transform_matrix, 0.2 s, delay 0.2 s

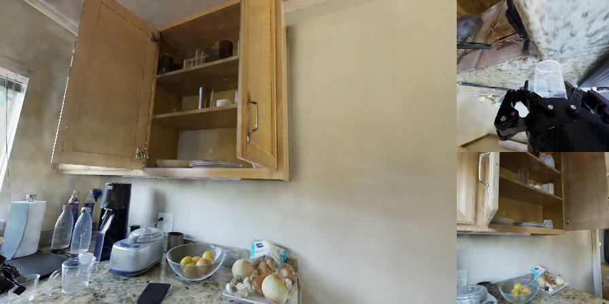R 348 547 54, 68 -23 -69, 30 95 -2, 88. Camera 8 -420 446, 88 44 17, 44 -90 4
matrix: -0.666 0.304 0.681 0.348 0.199 0.952 -0.231 0.547 -0.719 -0.018 -0.694 0.054; gripper: 0.088

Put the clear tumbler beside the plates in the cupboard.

matrix: -0.668 0.284 0.688 0.357 0.190 0.959 -0.211 0.552 -0.720 -0.011 -0.694 0.044
